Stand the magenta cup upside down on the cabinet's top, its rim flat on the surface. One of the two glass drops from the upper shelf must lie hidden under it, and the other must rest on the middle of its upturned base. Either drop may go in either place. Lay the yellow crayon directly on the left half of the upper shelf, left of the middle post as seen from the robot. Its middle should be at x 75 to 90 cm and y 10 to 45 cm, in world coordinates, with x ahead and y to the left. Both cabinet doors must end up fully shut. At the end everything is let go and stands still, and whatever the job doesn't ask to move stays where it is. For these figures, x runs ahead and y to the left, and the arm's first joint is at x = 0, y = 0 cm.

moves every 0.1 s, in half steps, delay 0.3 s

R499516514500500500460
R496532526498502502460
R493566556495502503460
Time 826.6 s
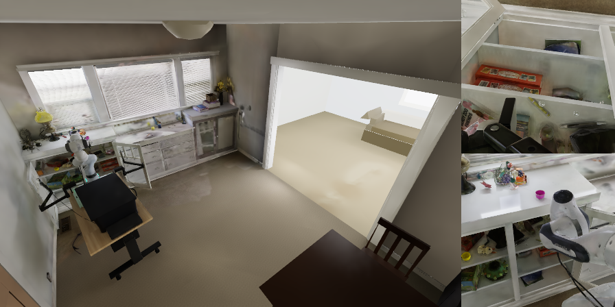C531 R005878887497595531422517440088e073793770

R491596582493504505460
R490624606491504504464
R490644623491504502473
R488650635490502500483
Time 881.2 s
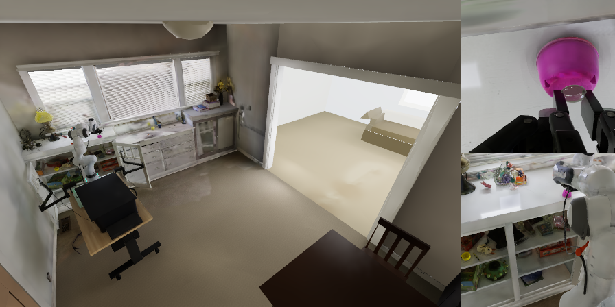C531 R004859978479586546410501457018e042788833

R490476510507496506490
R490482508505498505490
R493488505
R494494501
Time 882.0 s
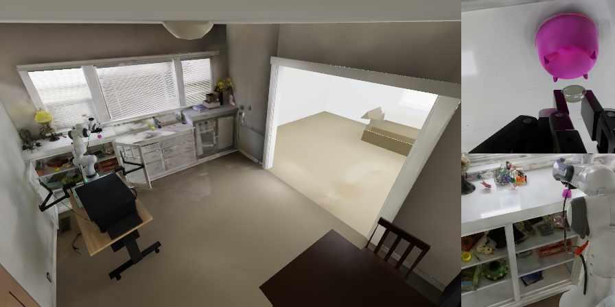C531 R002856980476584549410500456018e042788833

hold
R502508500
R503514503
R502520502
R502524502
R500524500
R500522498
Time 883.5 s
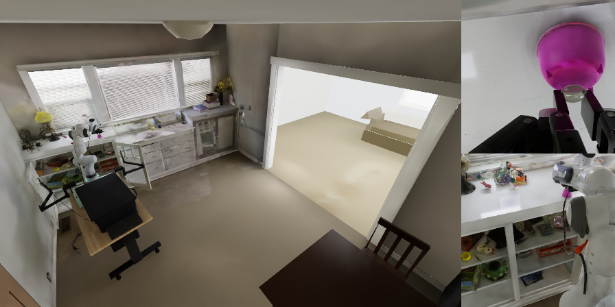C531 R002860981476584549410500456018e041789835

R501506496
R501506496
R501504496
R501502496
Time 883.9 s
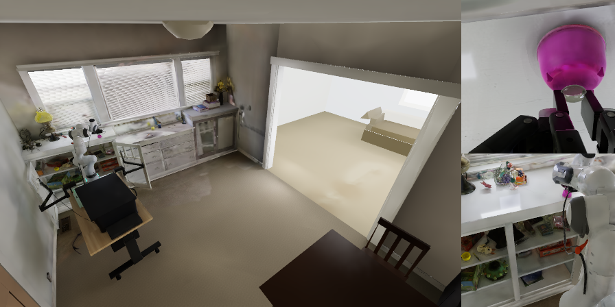C531 R002861981476584549410500456018e041789835

R501502496
R501502496
R501502496500500500514
R501502496500500500511
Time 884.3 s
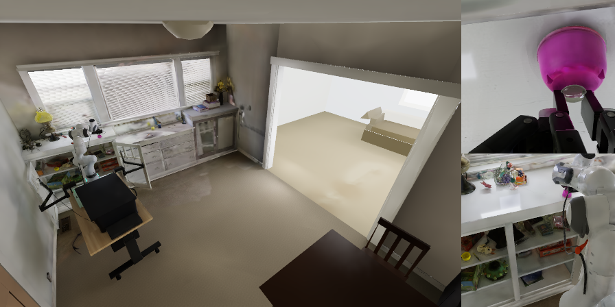C531 R002861981476584549410500456018e041789835

R501502496500500500511
R501502496
R499500496
R499500496
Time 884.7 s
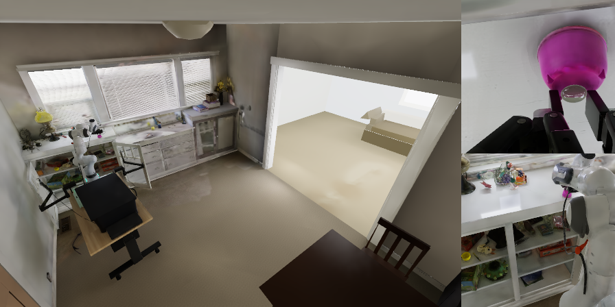C531 R002861981476584549410500456030e041789835

R499500496
R501500496
R501500496
hold
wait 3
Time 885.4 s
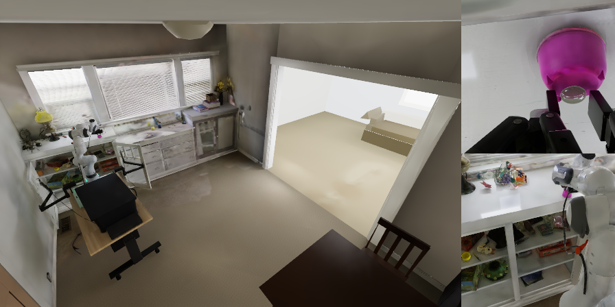C531 R002861981476584549410500456029e041789835

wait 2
R501482496
R504462491
R522450486498502500500
R537442484496506499500
R580458483494518499500
R617478484493528496500
R654506492491538494471
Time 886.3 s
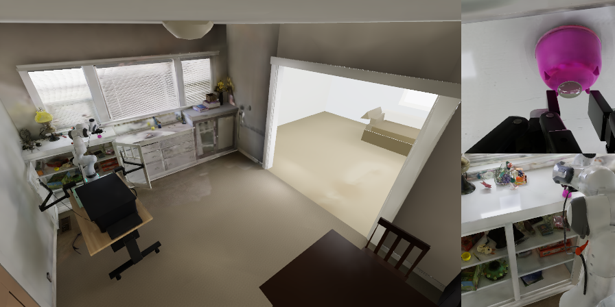C531 R003858979476584549410499456029e042788833

R674526495489544493471
R678542510489544495474
R675552524489542495484
R672558539489540495493
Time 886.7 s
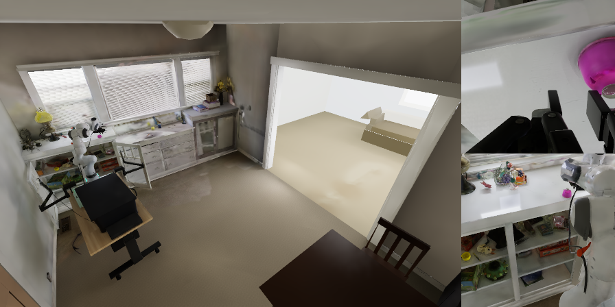C531 R022857978483586549405499469017e045787830

R668564553489540495500
R666568565489538495500
R666566575489538495500
R664564581489538495500
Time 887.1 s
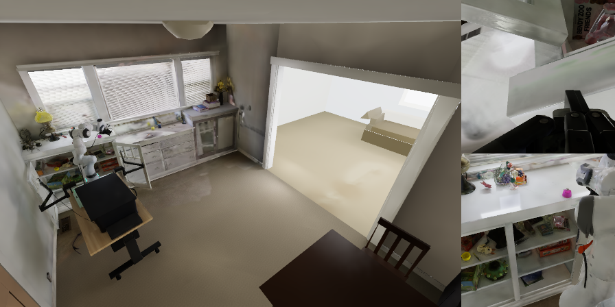C531 R048866978492589546401497488000e048788833

R664564583488538497500
R654566582490536498500
R644568580492534500500
R607584570492528500500
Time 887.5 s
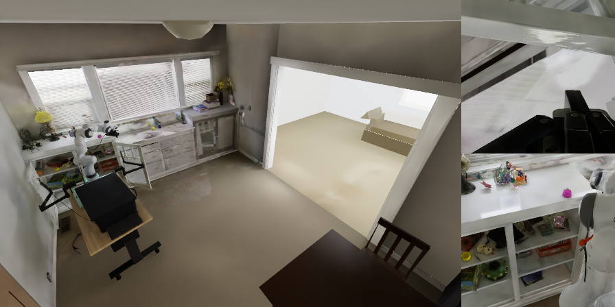C531 R073877984501591541400499505000e051793843

R574600560492520500500
R536604547492514498500
R514598536494510499500
R502570519498506500500
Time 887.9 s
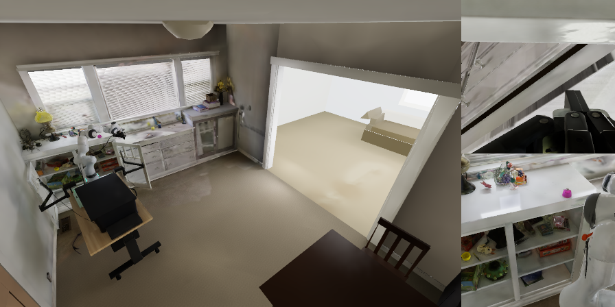C531 R092890989506593536402499518000e054801855

R497544503
R495518493504504499500
R494504482504504499500
R493496486
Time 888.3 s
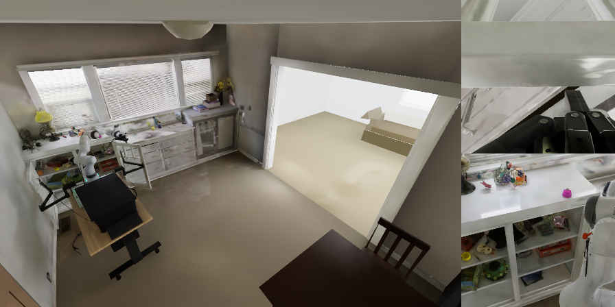C531 R093904990506595531402500521000e055806861

R492488492
R491486496
R492486500
R493488505
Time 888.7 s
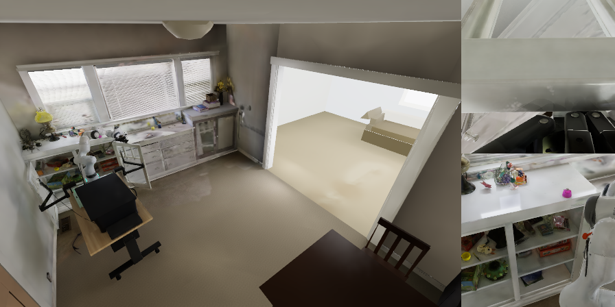C531 R094906987507595532402500521000e055806861

R493490505
R497494505
R500496502
hold
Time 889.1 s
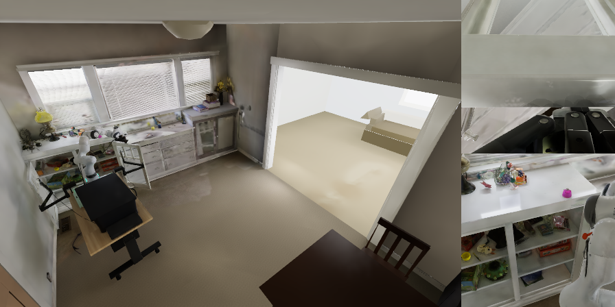C531 R093905987507594533402499521000e054805860

R506500499
R506500499
R504500499
hold
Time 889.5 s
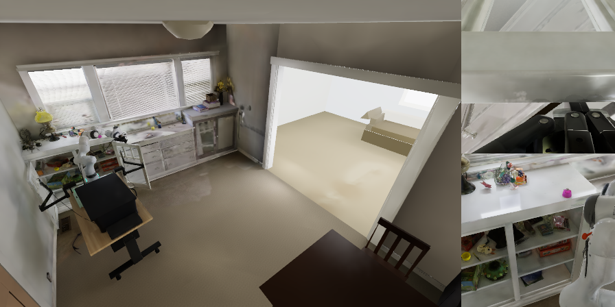C531 R092905987507594533402499522000e054805859

hold
hold
hold
hold
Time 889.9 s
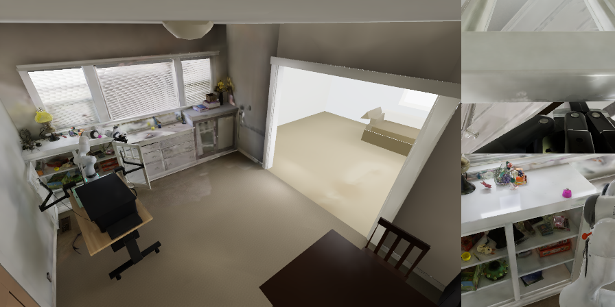C531 R092905987507594533403499522000e054804859

R499502487
R496502472
R493500459
R487498448
R476498419494498501500
R464498395491498502500
R445498371491494502500
R429498354493492503500
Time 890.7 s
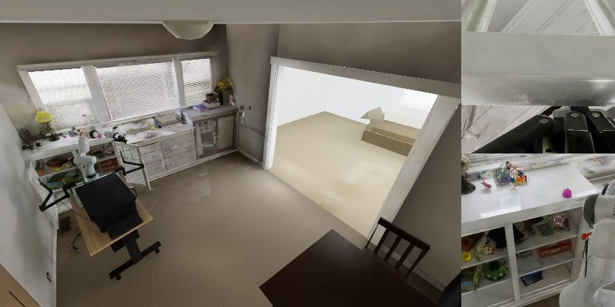C531 R091905983508594534403500522000e053801856

R410500346495486503500
R396500343495480503500
R387500349495472503500
R381500356498464502500
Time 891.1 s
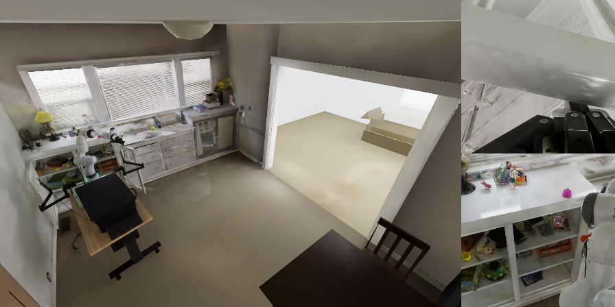C531 R084905968507595532402501520000e052794845

R375498367498452502500
R370496378500442500500
R366494394502434500500
R363490407506430501500
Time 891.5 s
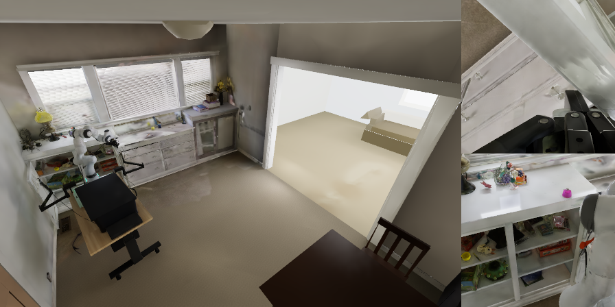C531 R068906950502595530400500505000e051787830

R360490423511428505500
R357492436513428507500
R349492451516430510500
R344492464520430513500
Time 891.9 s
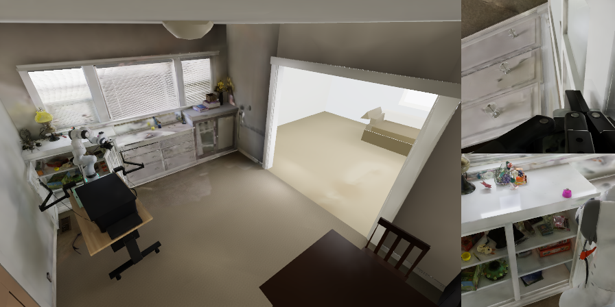C531 R048906935492595529404501473000e051784818

R345492485525434518500
R348492502528438521500
R357494523532446524500
R366496539531454526500
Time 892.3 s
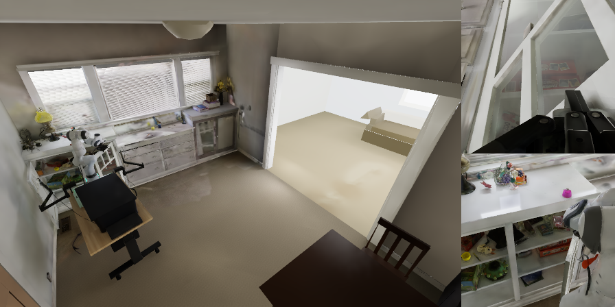C531 R025907927476592531419498442000e051783814

R379498561532462524500
R388500575530470523500
R393500584527474525500
R393500590525478524500
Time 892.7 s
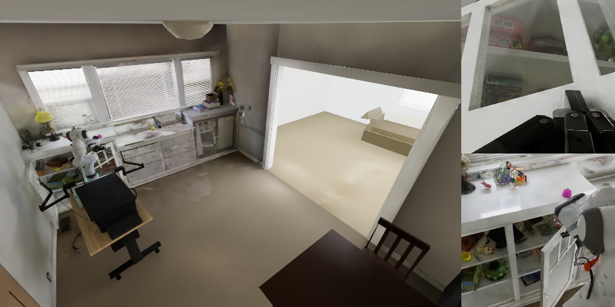C531 R005907926456583534435497424000e048784817

R401500592524484522500
R409500592520486519500
R420500590517490514500
R427498588516492512500
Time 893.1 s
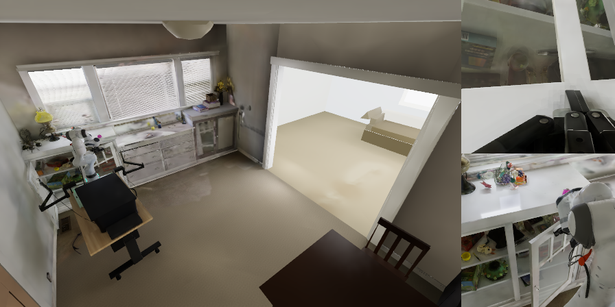C531 R000908932443573537443497418000e041786824

R434496583514492509500
R439496578512494509500
R445496571511494507500
R450496567509496506500
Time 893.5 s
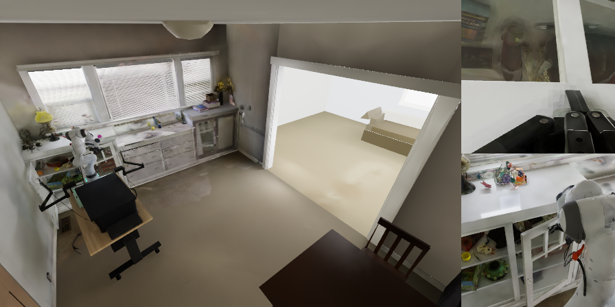C531 R000908940438568538446498416000e035788831

R458496560509496504500
R461496555507498506500
R465494547507498506500
R467494544505498505500
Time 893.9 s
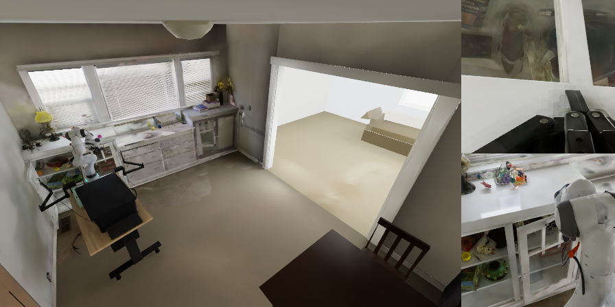C531 R000909945436567538448499415000e032791834

R468494542505498505500
R468494542505498505500
R468494540505498505500
R468494540505498507500
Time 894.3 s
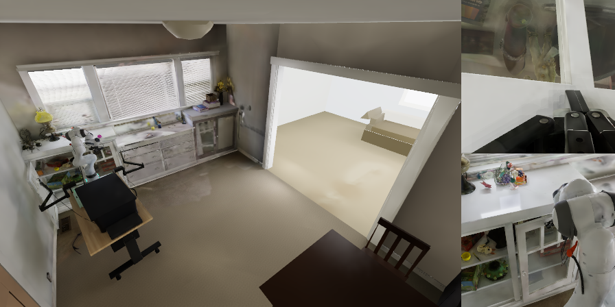C531 R000909948436567538448500414000e030792836

R471494536503500507500
R474494533503500507500
R476494532503500505500
R477494530503498505500
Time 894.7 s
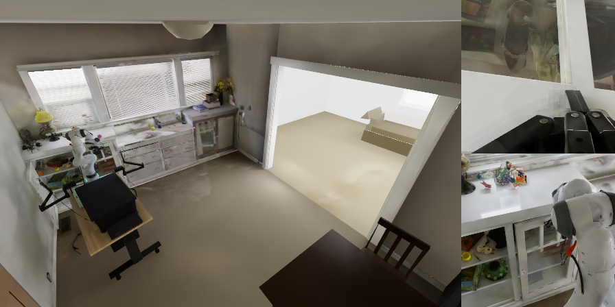C531 R000909950436567538449500414000e029793837

R477492528503498505500
R477494528503498505500
R480494524503500505500
R485496519
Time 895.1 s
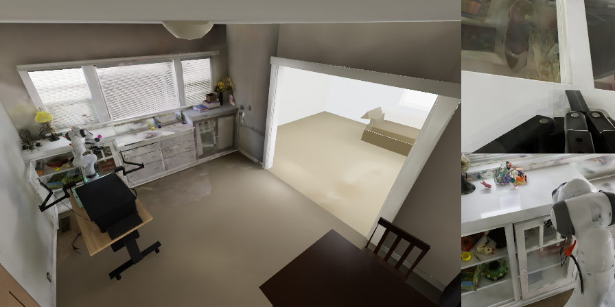C531 R000909950436567538449500414000e028793838

R493498513
R495496511
R495494511
R495494511
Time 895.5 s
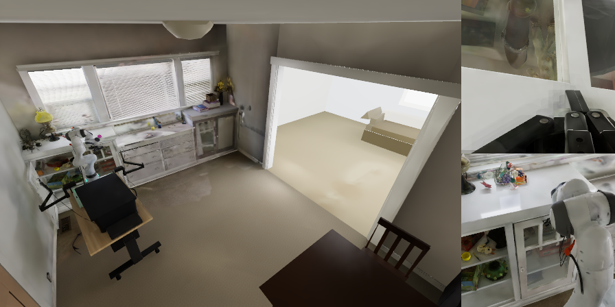C531 R000909952435566538449500414000e028794839

R504490493497500497500
R514486474491500494500
R523476434479498483500
R531468392473496475500
R507456354474494469500
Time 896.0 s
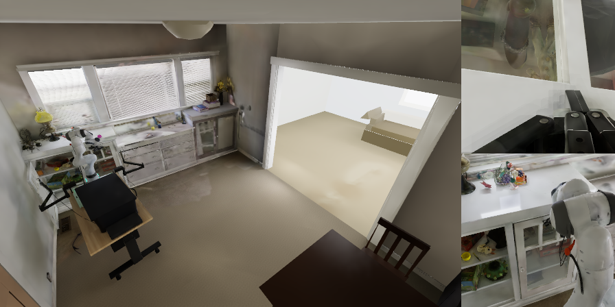C531 R000909952435566537449498414000e028793838

R478446327481492467500
R447444311487488466500
R429446307491486467500
R424450310495484470500
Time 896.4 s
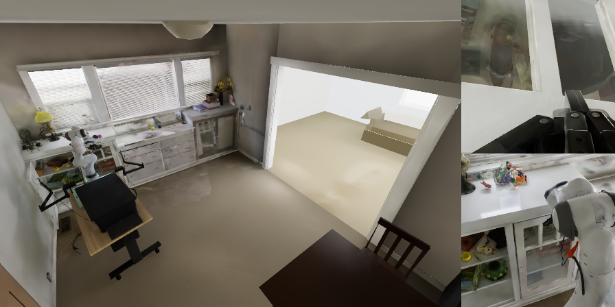C531 R000906940444579525451493413000e032790832

R426454319496484470500
R431458326498484471500
R434460329498484473500
R435464327498482475500
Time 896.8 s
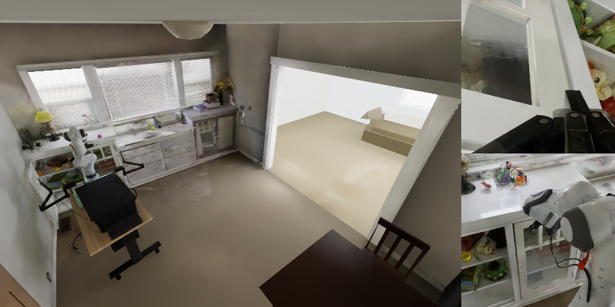C531 R000899915456589515458494410000e039785819

R436468330497480477500
R438472332499480479500
R437474334498478481500
R437476336499478485500
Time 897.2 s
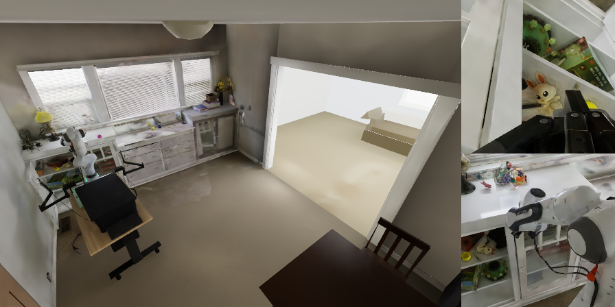C531 R000894891467594510466497406000e042783811

R437476338501476488500
R438482338502476492500
R440484339503476495500
R442488339503474497500
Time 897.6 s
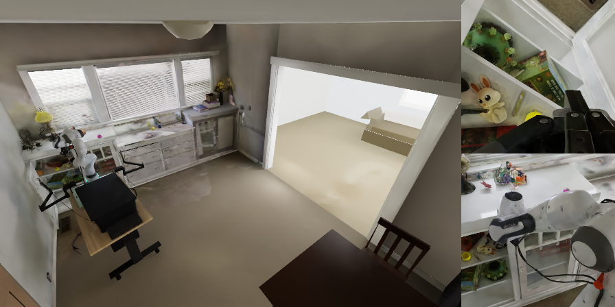C531 R000891866473596504476497403000e042783807

R444492342504474499500
R442496341503472503500
R440500343505472505500
R433504343505472507500
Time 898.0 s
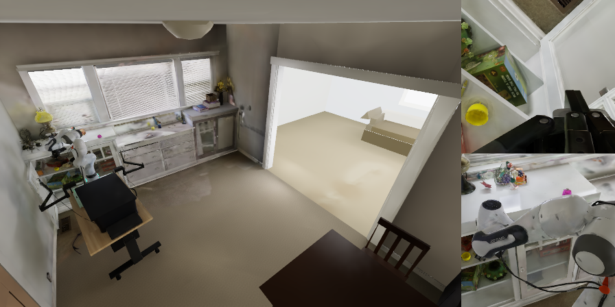C531 R000889840473596500489497401000e041783804

R427506344505472507500
R425506343505472507500
R421508344504472509500
R419508344504472509500
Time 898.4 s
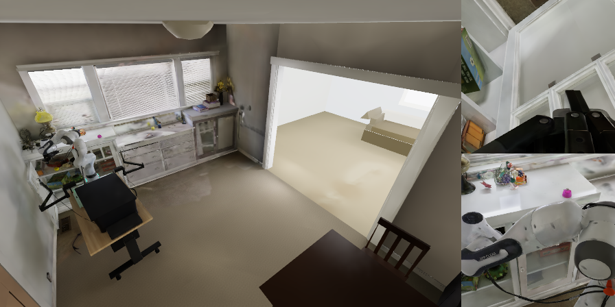C531 R000888815471596496503497400000e038783802

R419508342504472509500
R422508349504474509500
R424506357502476509500
R432506378502478509500
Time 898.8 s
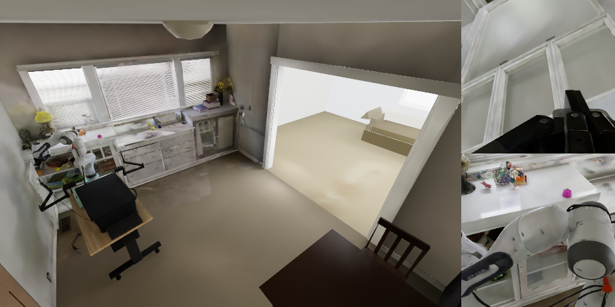C531 R000889790468595492517498402000e030785802

R440506396502480509500
R452506423503484507500
R464506443503488505500
R477504468503492505500
